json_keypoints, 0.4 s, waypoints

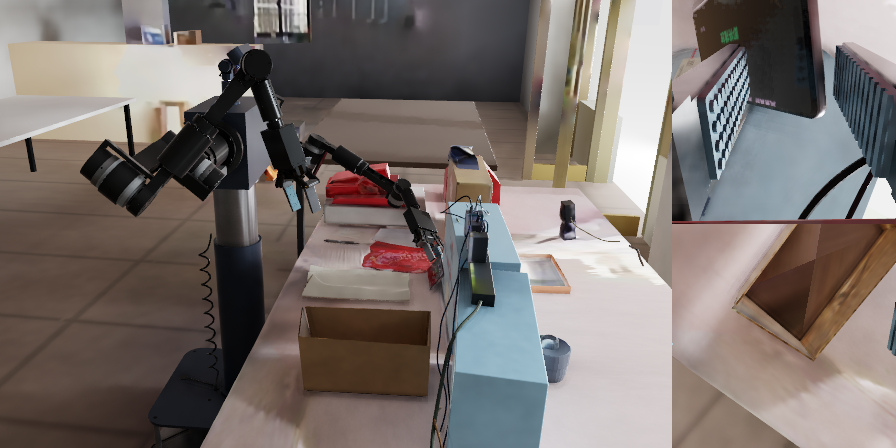R 310 -492 389, 32 -2 -95, 62 -75 23, 84. L 654 57 50, 33 -81 -47, 74 54 -41, 37. Camera 522 -1835 852, -10 93 -34, 99 11 0
{"right": {"points": [270.7, -489.6, 502.9, 277.3, -453.5, 377.4, 341.9, -531.4, 401.4]}, "left": {"points": [614.3, 154.5, 106.5, 675.5, 72.3, 38.0, 633.4, 41.4, 61.1]}}

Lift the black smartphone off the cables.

{"right": {"points": [270.8, -489.5, 502.9, 277.4, -453.5, 377.4, 342.1, -531.3, 401.5]}, "left": {"points": [618.7, 143.9, 100.4, 680.0, 61.7, 31.3, 636.1, 30.0, 55.6]}}
